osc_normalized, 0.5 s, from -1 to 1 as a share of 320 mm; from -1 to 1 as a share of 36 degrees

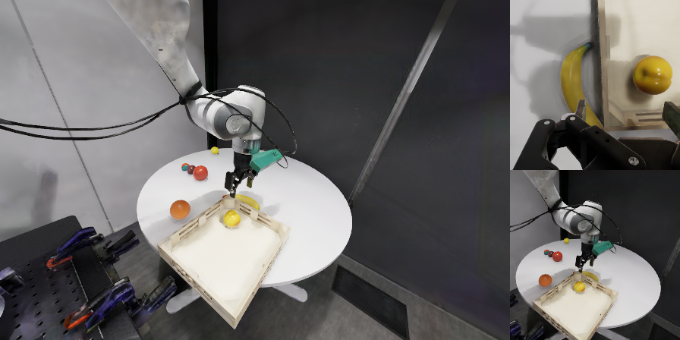R 585 -126 115, 0 1 -100, -100 3 0, 83. Camera 194 -424 476, 74 48 -47, 58 -80 11

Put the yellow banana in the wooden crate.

[0.124, 0.025, -0.102, -0.005, 0.002, 0.101, -0.99]
